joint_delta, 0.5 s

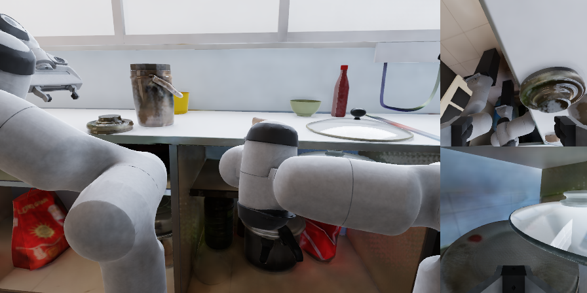R joints -96 -85 105 -104 14 160 127, 700 -82 481, 71 -61 -35, -66 -75 -2, 0. L joints -83 -57 89 -63 20 48 -19, 371 650 776, -20 -66 -72, 95 -30 0, 78. Camera -387 71 839, 96 11 -26, 11 -99 0

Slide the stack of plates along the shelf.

R522398460512666478398500 L500500500500500500500501
